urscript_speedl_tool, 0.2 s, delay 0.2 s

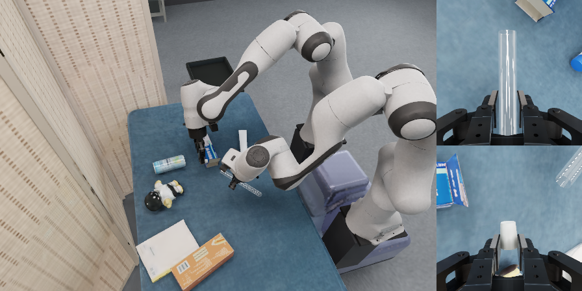R -73 975 762, 11 91 -40, 24 -41 -88, 18. L 71 979 663, -14 91 38, 56 -24 79, 19. Camera 1116, 0 76 65, 100 0 0

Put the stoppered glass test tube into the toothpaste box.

speedl(in_tool([-0.022, 0.039, 0.025, -0.15, 0.01, 0.25]), a=5) # right
rq_move(255) # right
speedl(in_tool([0.069, 0.074, 0.041, -0.14, 0.17, -1.03]), a=5) # left
rq_move(254) # left
